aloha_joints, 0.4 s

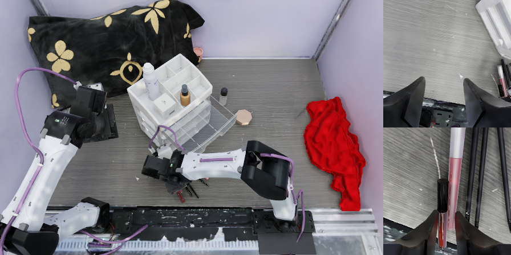R joints 74 112 76 -42 15 43, 122 55 27, 29 13 -95, 49 -87 3, 22. L joints -18 62 71 -67 -16 -23, 228 266 230, 56 10 -82, 18 -98 0, 49. Camera -174 -10 966, 49 1 -87, -1 -100 -1
[-0.309, 1.086, 1.237, -1.171, -0.279, -0.404, 0.56, 1.288, 1.956, 1.328, -0.735, 0.255, 0.750, 0.25]

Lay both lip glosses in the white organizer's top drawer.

[-0.309, 1.086, 1.237, -1.171, -0.279, -0.404, 0.56, 1.434, 1.932, 1.667, -1.168, 0.460, 0.983, 0.00]
